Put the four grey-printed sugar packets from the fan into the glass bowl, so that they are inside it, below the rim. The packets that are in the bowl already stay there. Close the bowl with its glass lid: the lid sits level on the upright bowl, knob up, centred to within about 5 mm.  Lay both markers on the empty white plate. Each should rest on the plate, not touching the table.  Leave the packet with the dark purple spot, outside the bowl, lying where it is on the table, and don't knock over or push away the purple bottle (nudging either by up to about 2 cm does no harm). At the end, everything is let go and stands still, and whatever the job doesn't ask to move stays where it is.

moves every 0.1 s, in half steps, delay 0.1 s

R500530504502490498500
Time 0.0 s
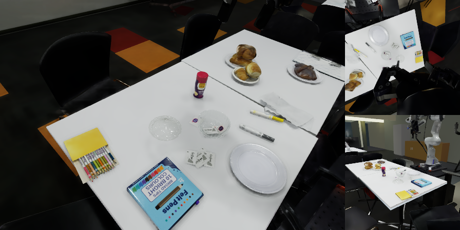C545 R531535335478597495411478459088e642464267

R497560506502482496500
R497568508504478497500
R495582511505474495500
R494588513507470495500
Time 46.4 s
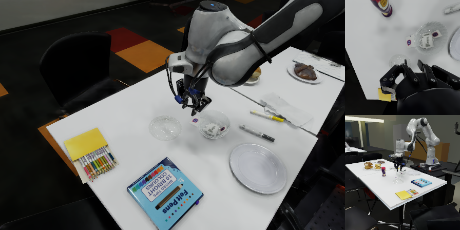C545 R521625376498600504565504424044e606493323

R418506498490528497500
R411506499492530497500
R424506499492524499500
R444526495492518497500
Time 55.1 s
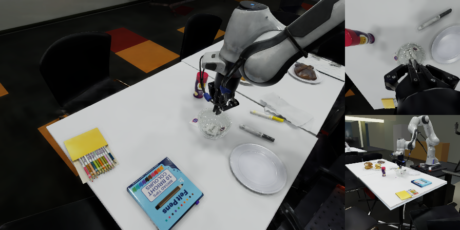C545 R549624375500600500549500413014e617482317

hold
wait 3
R504502500
R504506500
R504508500
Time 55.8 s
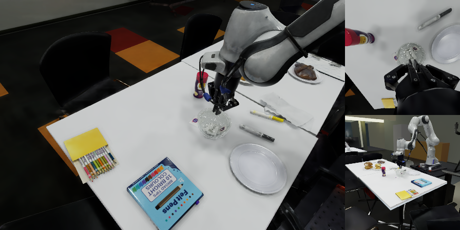C545 R549624375500600500549500413014e617482317

R502510500
R500512500
R500512500
R500512500500500500516
R500510500500500500516
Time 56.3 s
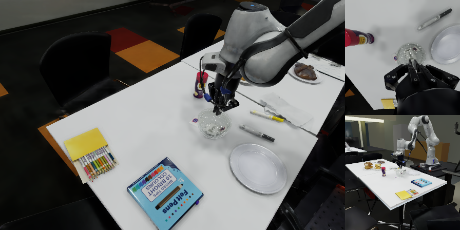C545 R549624375500600500549500413014e617482318

R500508502500500500516
R500508502500500500507
R500508502
R500508500
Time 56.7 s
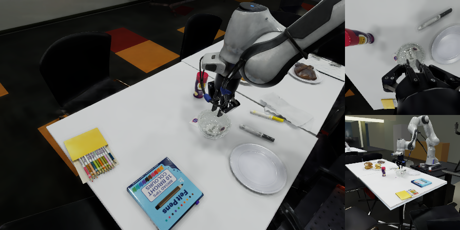C545 R549624375500600500549500413030e617482318

R500508500
R500506502
R500504502
hold
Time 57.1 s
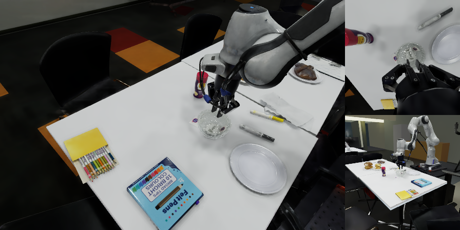C545 R549625374500600500549500413029e617482318

hold
R503464504
R507428505
R534420516500514500510
R564422522498528500510
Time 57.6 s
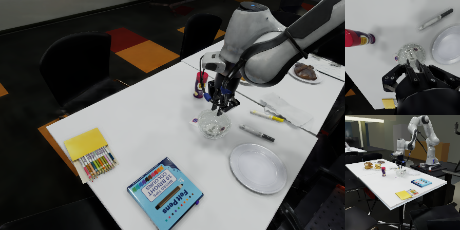C545 R549621377499600502548502412031e618481317

R563442512494526499508
R578466508494532497500
R586482507494536497500
R584488504494536497500
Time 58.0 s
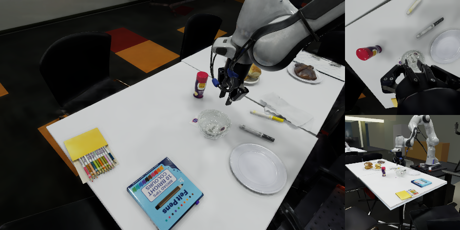C545 R559616383499600503534503406039e622478314

R590488509494538499500
R591484513494540501500
R583484512496538501500
R585484515496540501500
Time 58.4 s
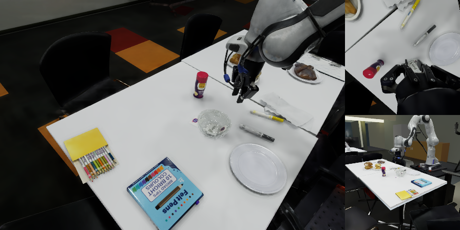C545 R572616388500600501516501401039e625477314

R585484515498542502500
R577484512498538502500
R579484514498538504500
R581484516498540504500
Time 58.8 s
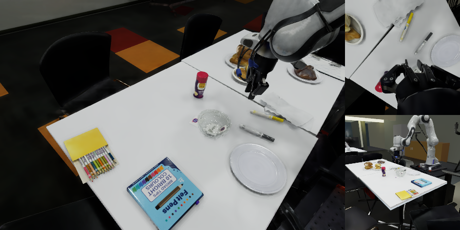C545 R584616393501600501497501400039e628476314

R575486515498538504500
R579488516498540504500
R578492518498542504500
R567492512498538504500
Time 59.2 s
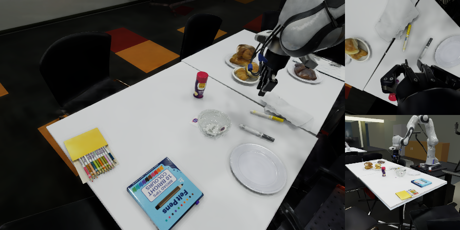C545 R597616398501600501478501403039e631476314

R561514512498534504500
R553534513498532504500
R533536506498524504500
R516560500497514506500
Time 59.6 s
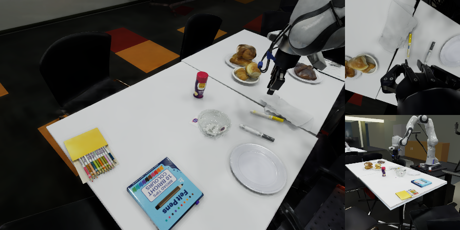C545 R607618402502600501463502407039e632477317

R500574498497508506500
R495580495497504506500
R494570497
R496560500
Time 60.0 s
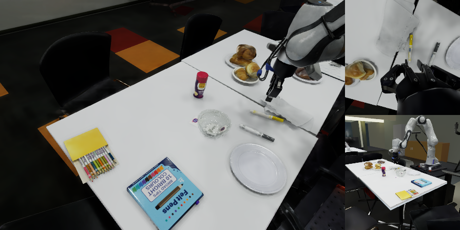C545 R607629401501600500461501408039e632481322

R498548504
R495538505
R495532507
R495526507
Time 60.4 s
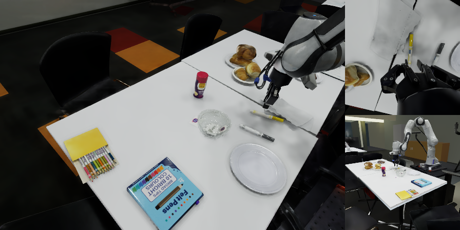C545 R607636400500600500460500408039e631485326

R495524507
R495522507
R497522508
R497522508
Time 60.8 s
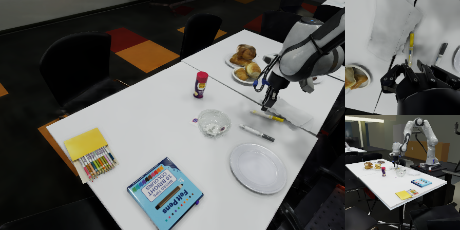C545 R607639400499600500460500408039e631487329

R497516508
R495510507
R495506505
R495502505
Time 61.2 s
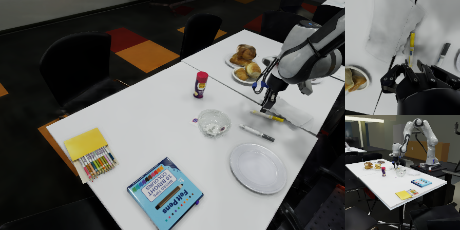C545 R607641401499600500460500408039e631488330

R495502505
R495502505
R496502503
hold
hold
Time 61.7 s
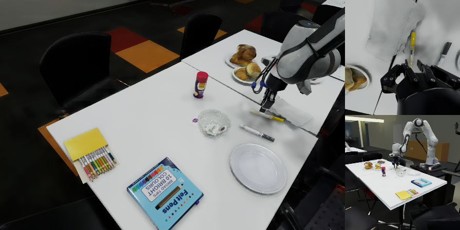C545 R607641401499600500460500408039e631488330

hold
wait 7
R504514497500498500500
R507528495500494500500
R507540495500494500500
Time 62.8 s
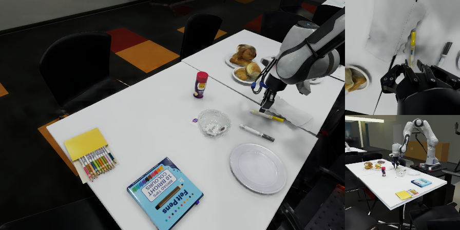C545 R607642401500600500460499408039e630489331

R504548499502494500500
R501540504504492500500
R501528506504492500500
R501514508504492500460
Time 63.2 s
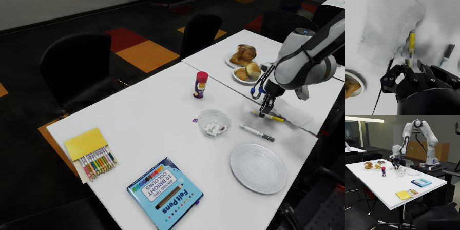C545 R608648399500600498460498408039e630491333

R501506510506494501460
R501502512506494501463
R501502510506494501474
R501502508506494501484
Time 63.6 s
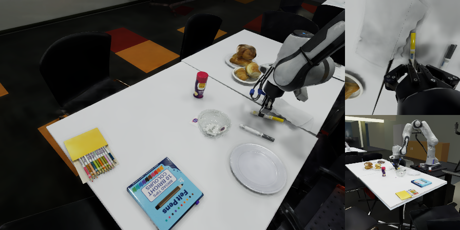C545 R608648400500600498460498408014e630492334

R501502506504494500485
R502504502502496500485
R500504500502496500485
hold
